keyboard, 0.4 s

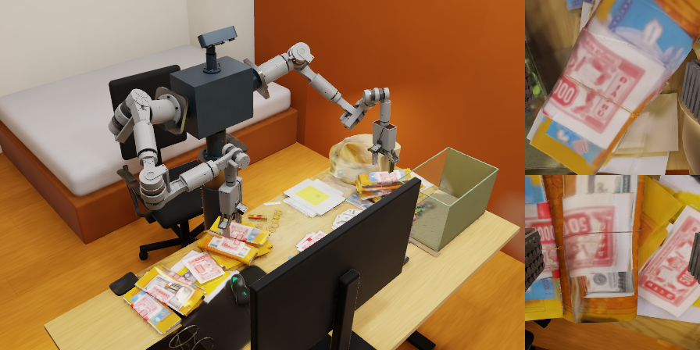R -105 1156 1350, 0 100 0, -42 0 -91, 79. L 496 1143 1721, 8 99 -7, -53 11 84, 81. Camera 1299, 0 56 83, 100 0 0

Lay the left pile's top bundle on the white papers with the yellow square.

L> d12 f5 w3 i1 e18 l1
